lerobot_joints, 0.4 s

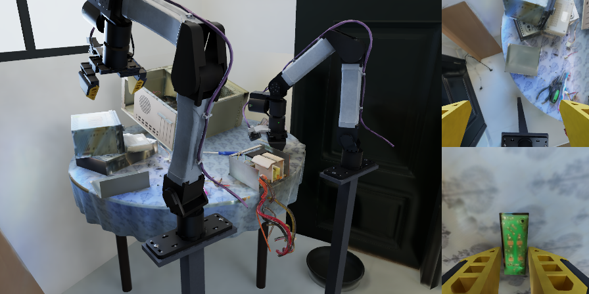R joints 26 94 51 -46 1 -28, 236 -198 26, 3 -1 -100, 81 -59 3, 26. L joints 14 77 98 -84 6 10, 271 359 308, 45 0 -89, 4 -100 1, 93. Camera -597 677 490, 75 -57 -35, -61 -80 0
{"right_j1.pos": 26.3, "right_j2.pos": 93.5, "right_j3.pos": 50.6, "right_j4.pos": -45.9, "right_j5.pos": 1.1, "right_j6.pos": -27.5, "right_grip.pos": 28, "left_j1.pos": 13.8, "left_j2.pos": 77.0, "left_j3.pos": 97.6, "left_j4.pos": -84.3, "left_j5.pos": 6.0, "left_j6.pos": 10.1, "left_grip.pos": 100}

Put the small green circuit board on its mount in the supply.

{"right_j1.pos": 26.7, "right_j2.pos": 89.0, "right_j3.pos": 61.9, "right_j4.pos": -63.5, "right_j5.pos": 0.3, "right_j6.pos": -27.5, "right_grip.pos": 0, "left_j1.pos": 13.8, "left_j2.pos": 77.0, "left_j3.pos": 97.6, "left_j4.pos": -84.3, "left_j5.pos": 6.0, "left_j6.pos": 10.1, "left_grip.pos": 100}
